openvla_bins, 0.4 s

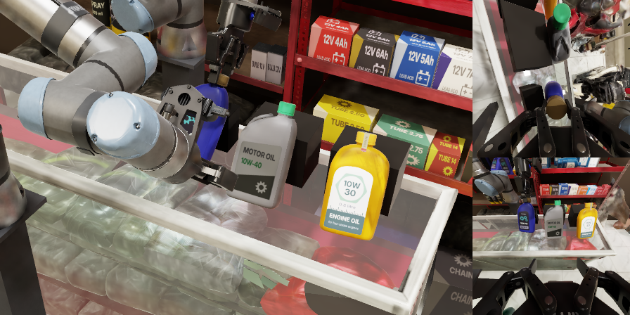R -55 29 1049, 27 23 94, 90 30 -33, 87. L -37 -167 1387, -26 96 13, -49 -2 -87, 43. Camera 894, 3 -79 -61

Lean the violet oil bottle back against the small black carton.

128 128 128 128 128 128 255 128 128 128 128 128 128 33
